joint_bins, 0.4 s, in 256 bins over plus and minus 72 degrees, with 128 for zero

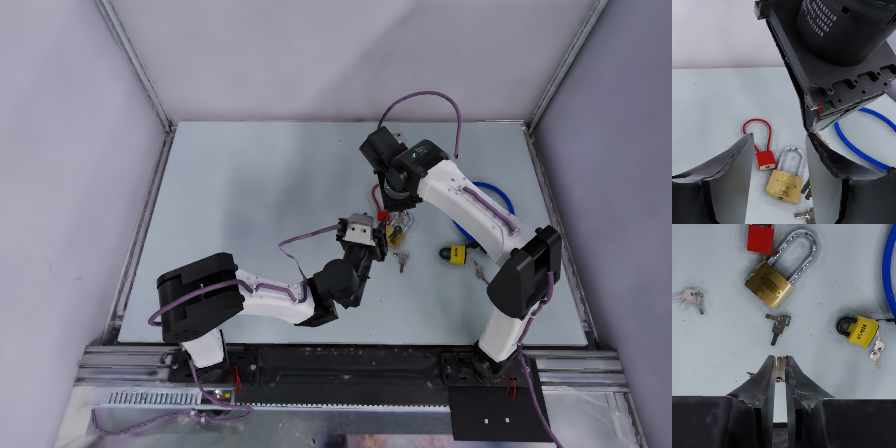R joints 40 102 100 -69 20 25, 316 -106 194, 47 -8 -88, 14 -98 16, 6. L joints -71 96 42 67 -55 2, 262 -46 227, 95 -28 14, -30 -94 17, 37. Camera -186 26 966, 51 1 -86, 1 -100 0

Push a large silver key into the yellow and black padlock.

119 134 150 119 139 142 0 130 150 154 130 137 131 109
